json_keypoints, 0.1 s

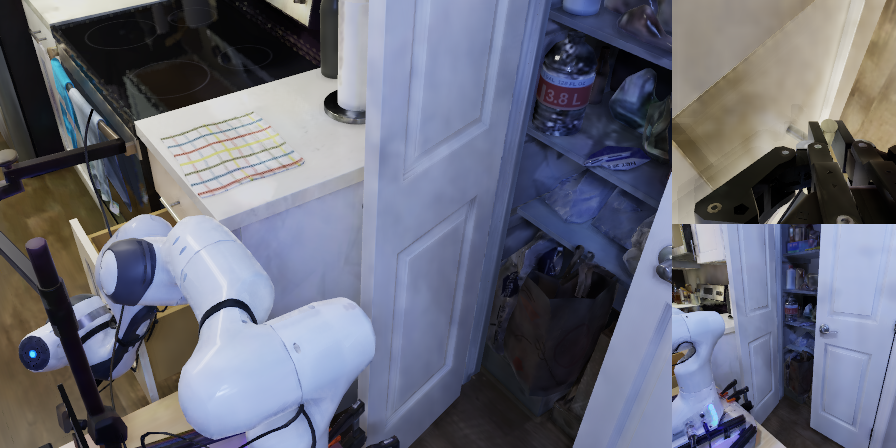R 740 85 -358, 58 -49 -66, -1 80 -60, 12. Camera -499 248 877, 65 -43 -63, -55 -83 0
{"arm": {"points": [670.7, 142.9, -279.0, 739.8, 71.5, -348.2, 739.7, 97.5, -367.6]}}

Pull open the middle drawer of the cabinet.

{"arm": {"points": [669.4, 158.4, -279.3, 738.3, 93.7, -354.0, 738.3, 110.1, -365.5]}}
